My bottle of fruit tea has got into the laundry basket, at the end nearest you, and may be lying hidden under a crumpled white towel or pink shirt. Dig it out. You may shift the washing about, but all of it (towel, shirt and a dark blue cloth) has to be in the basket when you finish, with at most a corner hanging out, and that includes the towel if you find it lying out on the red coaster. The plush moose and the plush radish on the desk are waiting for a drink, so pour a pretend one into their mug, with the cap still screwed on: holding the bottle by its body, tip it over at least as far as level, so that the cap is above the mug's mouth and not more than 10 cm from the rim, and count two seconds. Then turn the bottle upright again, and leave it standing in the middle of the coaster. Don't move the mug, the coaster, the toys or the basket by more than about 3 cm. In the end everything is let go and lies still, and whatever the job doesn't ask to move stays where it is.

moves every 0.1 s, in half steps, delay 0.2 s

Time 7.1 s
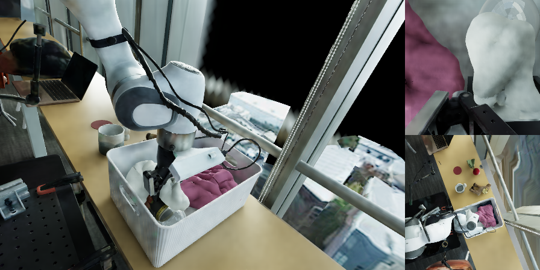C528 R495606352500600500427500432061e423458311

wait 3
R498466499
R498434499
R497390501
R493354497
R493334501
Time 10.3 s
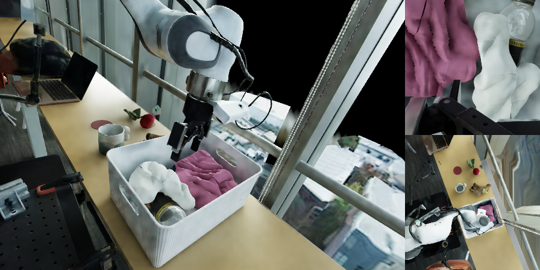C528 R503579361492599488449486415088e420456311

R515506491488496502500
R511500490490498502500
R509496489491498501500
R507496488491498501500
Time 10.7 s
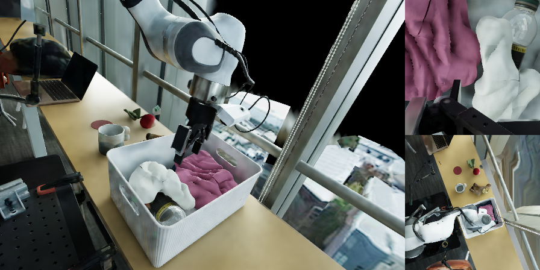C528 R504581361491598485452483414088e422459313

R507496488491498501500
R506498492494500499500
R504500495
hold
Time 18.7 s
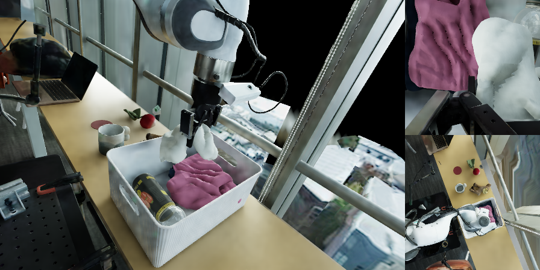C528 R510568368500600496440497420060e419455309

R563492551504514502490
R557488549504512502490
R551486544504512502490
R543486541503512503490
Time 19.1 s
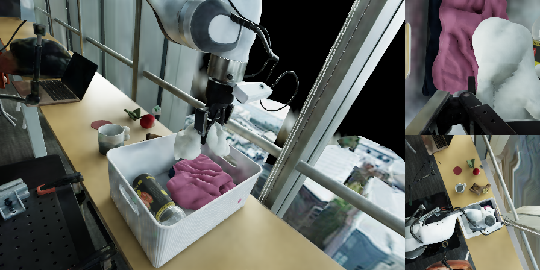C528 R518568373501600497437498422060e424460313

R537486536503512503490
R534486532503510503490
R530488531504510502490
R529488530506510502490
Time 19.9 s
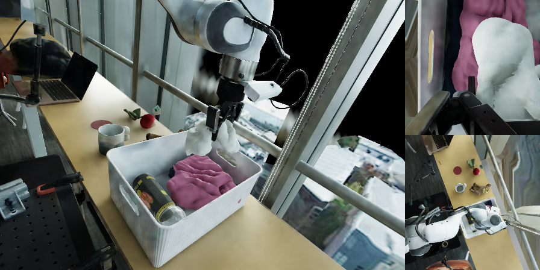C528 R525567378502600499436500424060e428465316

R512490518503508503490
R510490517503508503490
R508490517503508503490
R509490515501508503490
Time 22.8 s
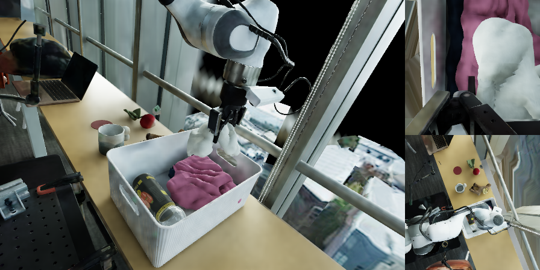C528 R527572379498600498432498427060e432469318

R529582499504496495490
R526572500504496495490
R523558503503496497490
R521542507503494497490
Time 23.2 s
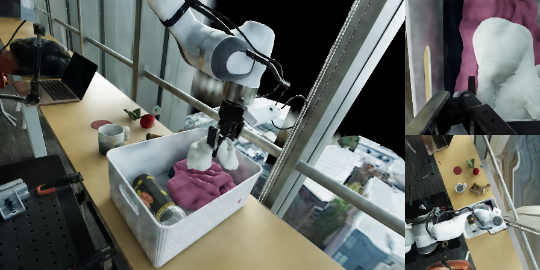C528 R529582378499600498431498428060e435473319

R518536508503494497490
R520530509504494495490
R520530509504494495490
R521530507504494495490
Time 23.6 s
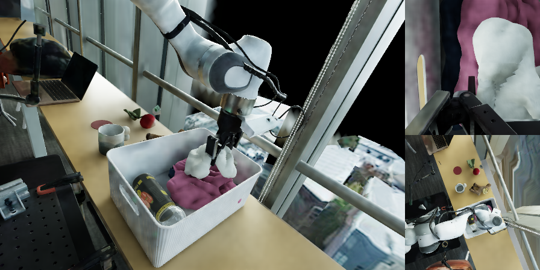C528 R530588377498600498431497428060e437475320

R519530506503494497490
R519530506503494497490
R519528506503494497490
R518522508504494495523
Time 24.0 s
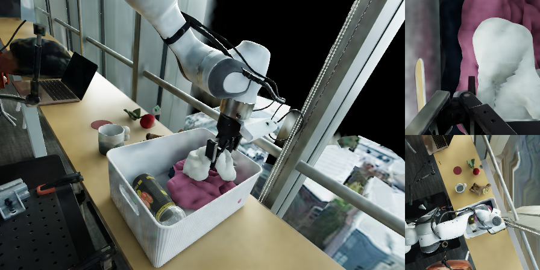C528 R530591377499600498431498428060e438477320

R518516510506494496523
R518512510506494496523
R516510509503494497516
R516510509503494497506
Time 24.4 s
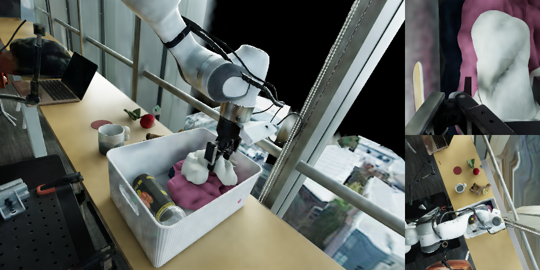C528 R530593376499600498431498428071e438478320

R514510508503494497500
R514510508503496497500
R510510507
R508506506
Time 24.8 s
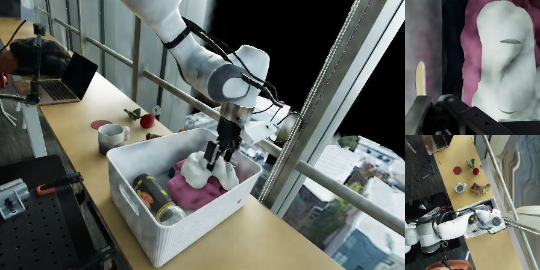C528 R531593377500600499432499427082e439478320

R505502504
R503500503
hold
hold
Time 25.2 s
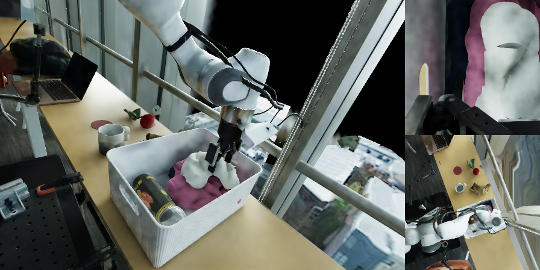C528 R532594378501600500433500426082e439479321

hold
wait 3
R496464498
R494428498
R475390487501502503500
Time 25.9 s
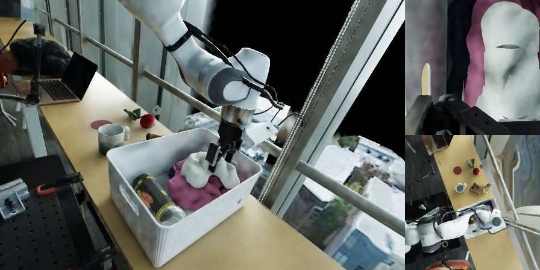C528 R533594378501600500433501426082e439479320

R453362473
R426384455501504507500
R402418438502506510500
R386454427502508510500
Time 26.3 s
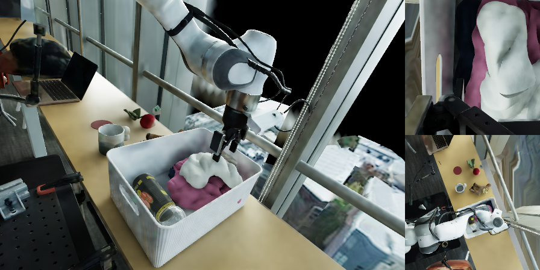C528 R533582378502600502432502426082e436474318

R402480434501506509500
R401492436501506507500
R401496436504506506500
R396498433505506504500
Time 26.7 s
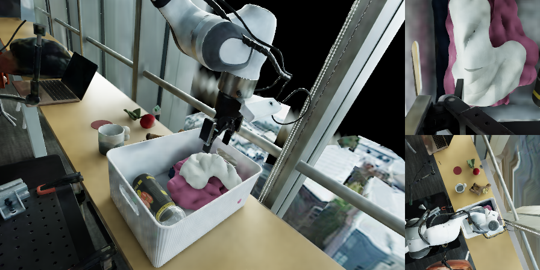C528 R523574372498600503430500428082e429463313

R412494442505504504500
R410500441506504502500
R408508441506506502500
R404516439506506502500
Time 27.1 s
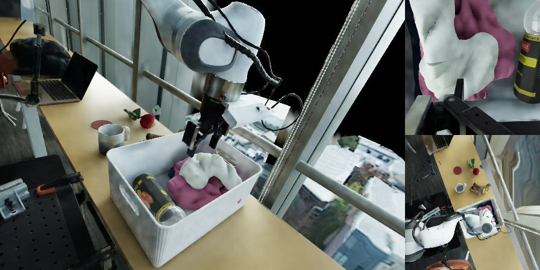C528 R512576366495600505429499430082e423457308

R418514447504504502500
R428516454504504502500
R439516460
R445518465
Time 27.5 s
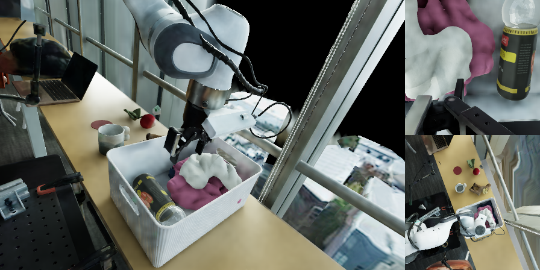C528 R503579360493600507427499432082e419453304

R453518469
R457514473502502501500
R463508475
R466504477
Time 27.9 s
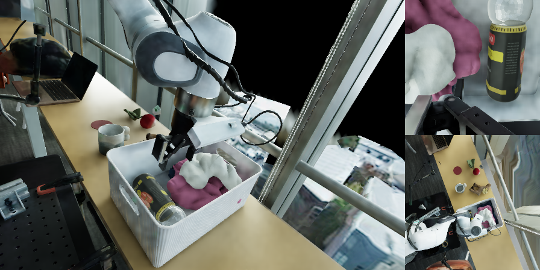C528 R497583357492599508426499433082e417452303

R471502477
R470502478
R470502478503500499500
R474498480
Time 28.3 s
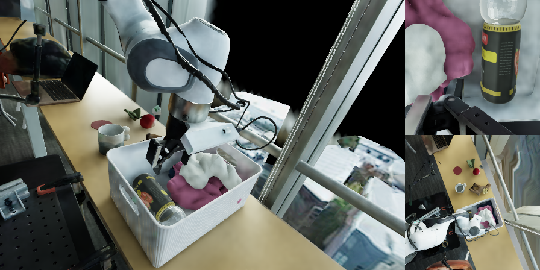C528 R494586355491599508426499433082e416452303

R477494482
R483490484
R484488487
R485490489
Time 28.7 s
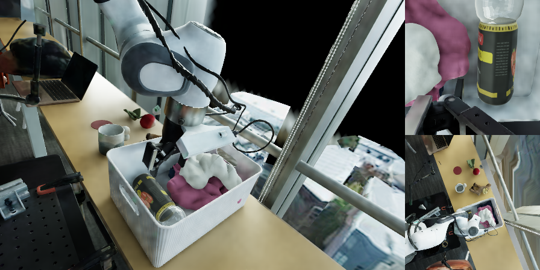C528 R493587354491599508426499433082e416451302

R489492491
R493496495
hold
hold
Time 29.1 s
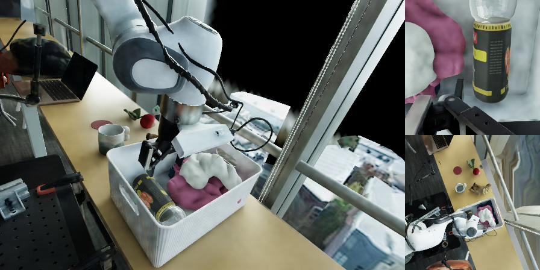C528 R491586353492599509426500433082e414450301

R504504502
R504504502
R504504502
R503504503
R503504503
R503504503
R506504502
R506504502
R506504502
R506502502
R504502502
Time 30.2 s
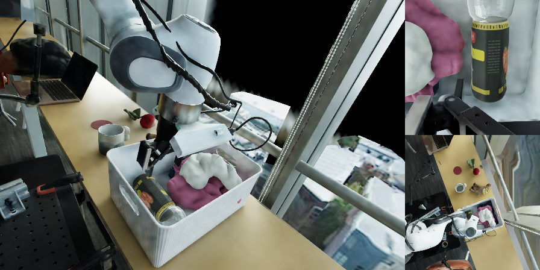C528 R490586352492599509426500433082e413450300

R504500502
hold
hold
hold
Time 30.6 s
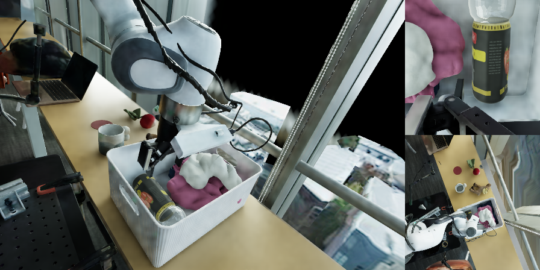C528 R491586353492599509426500433082e414450301

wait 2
R499528497
R498556495
R499584493
R499602493
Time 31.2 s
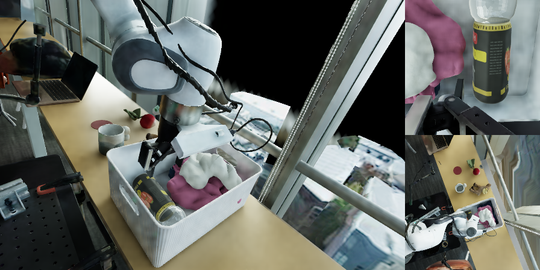C528 R491587353492599509425500433082e415451301

R497584492
R497584497
R498582499
R501562503
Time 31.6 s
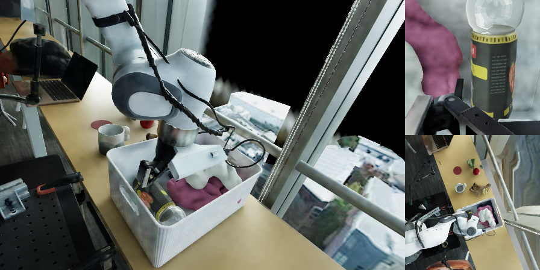C528 R491600352491599509425499434082e421455305

R501560503
R505558504
R505556504
R505556504
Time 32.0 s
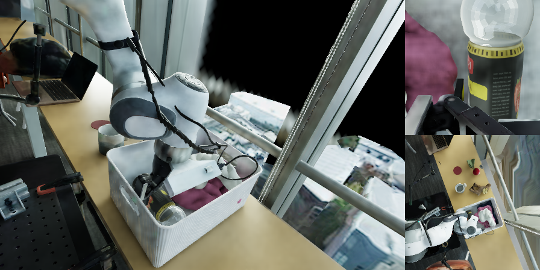C528 R490610351491599509425499434082e427460308

R505548504
R505540504
R504524506
R504512506
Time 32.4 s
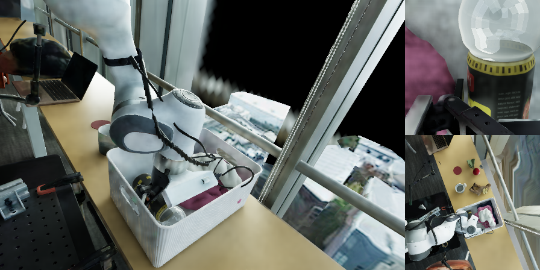C528 R491618351491599509425499434082e431464310

R502502505
R503498503
R501498503
hold
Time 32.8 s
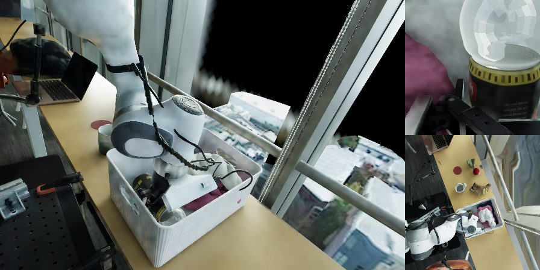C528 R491620351491599509425499434082e433466311

R499498502499498497460
R499498502499498497460
R497498501498498499460
R496500498498500499460
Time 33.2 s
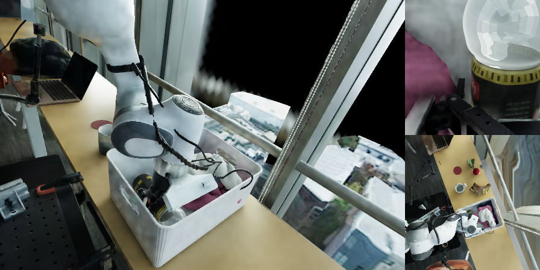C528 R491620352492599509426500433074e433466311

R497500497498500499460
R497500497498500499460
R497500497498500499460
R497500497
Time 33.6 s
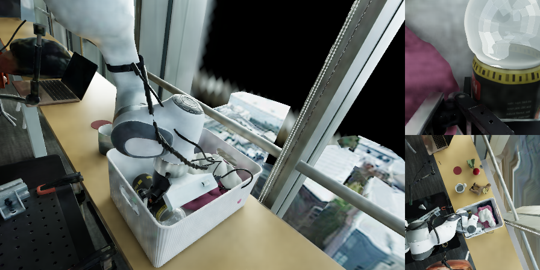C528 R491620352492599509426500433067e433466311

R497500497
R497500497
R497500497
R498468499
R499436502
R500396504
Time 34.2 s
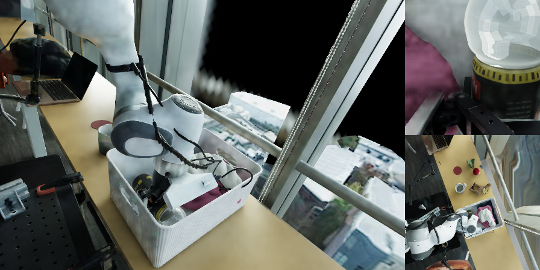C528 R492620352493599509426501433067e432465311

R499364506
R497342507
R495336507
R490338502
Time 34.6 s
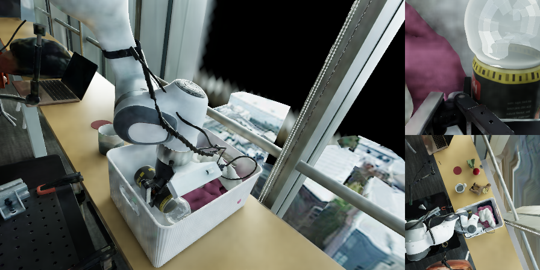C528 R493610353494599509427501432067e428461309

R489344500
R490350498
R492352499
R494390498
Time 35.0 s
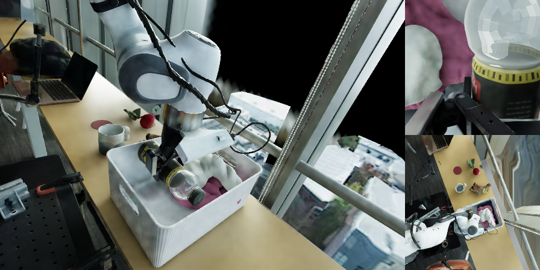C528 R494588356494599509427502432067e417452303

R497428497
R498464495
R500484496498504506490
R500490496498504506490
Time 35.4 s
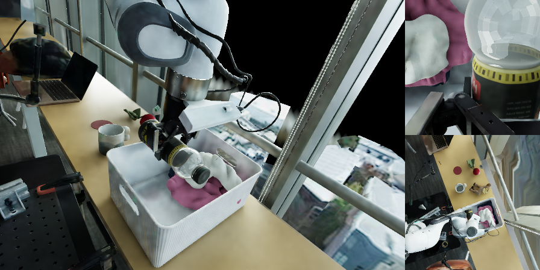C528 R493574356494599510427502432067e409447298

R503490499
R506490502
R506492502
R504496502
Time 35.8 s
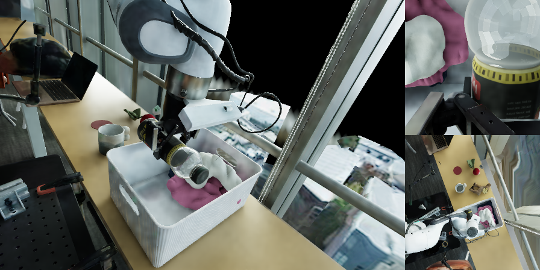C528 R492573355492599509426500433067e409447298

hold
hold
hold
hold
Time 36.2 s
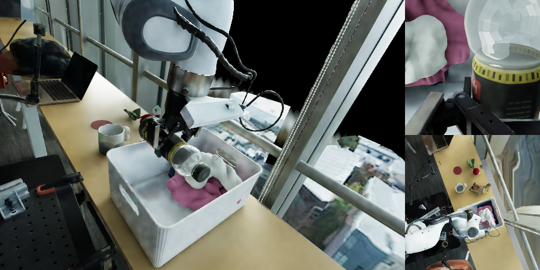C528 R493572356492599509426500433067e409447298

R492500514496510505490
R482498531493520512490
R473496553489532519490
R467496571488538523490
R465498581487542525490
R466500583486544527490
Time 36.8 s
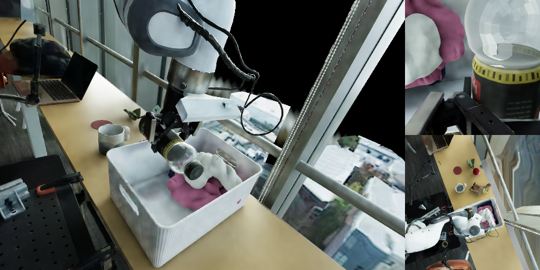C528 R490571358487599506419493442067e410448299

R465502585487546529490
R464502589487548529490
R466504590489548530490
R465504592489548530490
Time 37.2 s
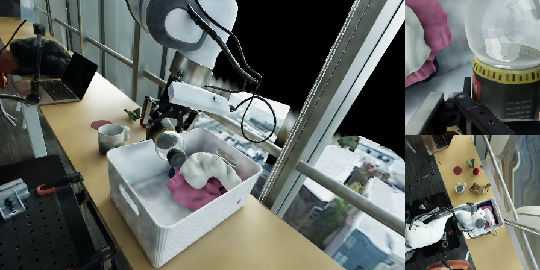C528 R484570368475597502410478462067e413451304

R462506593489548530490
R462508593487548529490
R462510593487548529490
R460510594489548530490
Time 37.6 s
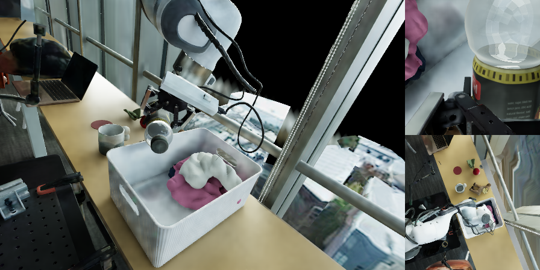C528 R478569378463593502408463487067e418455310

R460512594489548530490
R460510592489548530490
R460510592488548532490
R460510592487548531490
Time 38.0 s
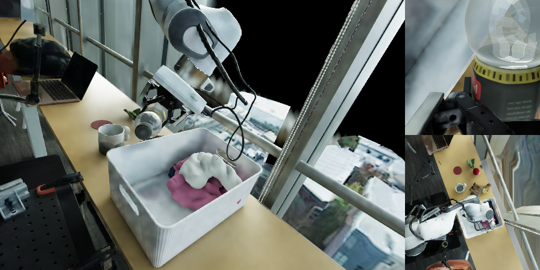C528 R472570389451587506414451511067e422460315

R460510592487548531490
R460510594487548531490
R458508593489548530490
R459508591489548530490
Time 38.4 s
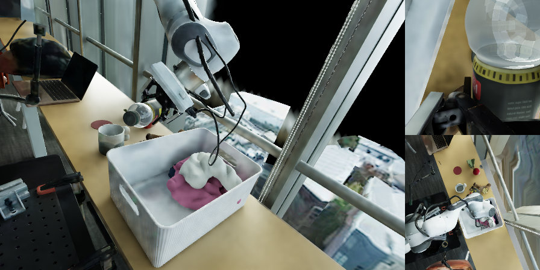C528 R466571401442580512427441535067e426465319

R457508588487550531490
R459508589487550531490
R459508589487550529490
R460510592487550529490
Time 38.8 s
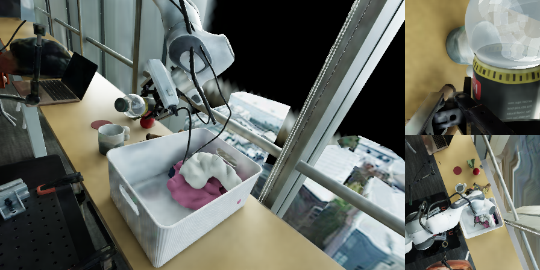C528 R460572412435573521446436555067e427468323

R461516596496546524490
R459522600507540518490
R466524583510530513490
R472528564523516503490
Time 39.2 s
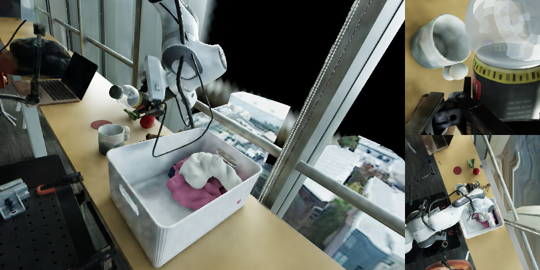C528 R453572424431564533469433567067e428471325

R479528550534504493490
R482528542544494484490
R482528536550488480490
R483530534551486478490
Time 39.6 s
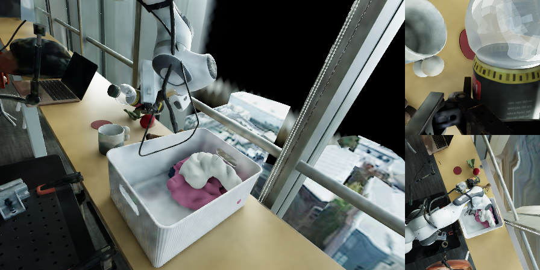C528 R449575433432559543474426562067e428473327

R484530532553484479490
R490524522539490484490
R493522521537492485490
R493520521534494486490
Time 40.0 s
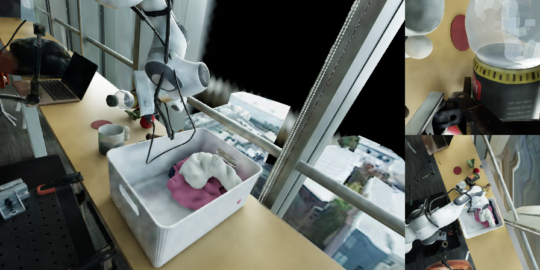C528 R446578438433555549462417541067e429474328

R493518521534494486490
R494518515526496490490
R494518515524498489490
R495518515526498490490
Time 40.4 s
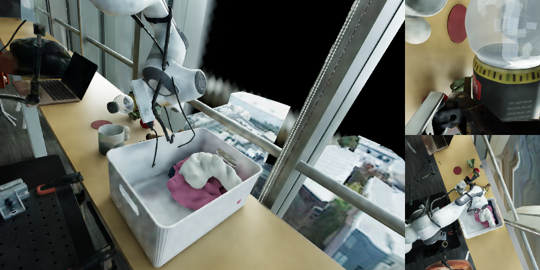C528 R445580441433551553455415526067e430476328

R495518517527496488490
R493520517529496489490
R496518514522498490490
R500514511516502494490
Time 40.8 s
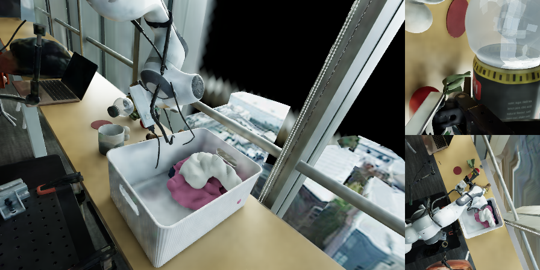C528 R444581443433549555450415514067e431477329

R503512508511504496490
R503508508508504497490
R504508506507504499490
R504508506505504498490
